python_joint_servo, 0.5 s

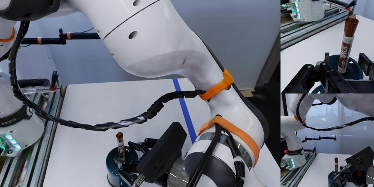R joints -17 45 -19 -95 17 69 -1, 345 -168 143, -68 62 -38, 68 74 0, 56. Camera 357 -480 650, 7 73 -68, 100 -10 0
arm.servo_j([-0.298, 0.778, -0.323, -1.661, 0.300, 1.211, -0.025])
arm.gripper.move(0.056)

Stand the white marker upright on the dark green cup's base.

arm.servo_j([-0.297, 0.775, -0.324, -1.661, 0.300, 1.204, -0.024])
